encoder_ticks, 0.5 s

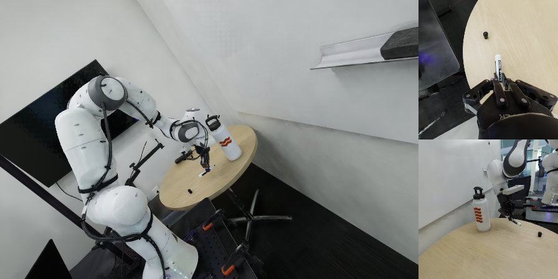R joints 38 21 8 -131 29 141 51, 293 392 72, -34 15 -93, 49 87 -3, 16. Camera 269 -598 598, 12 92 -37, 77 -32 -55
2482,2291,2141,555,2381,3654,2625,16

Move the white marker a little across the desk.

2695,2178,2021,481,1967,3693,3117,0
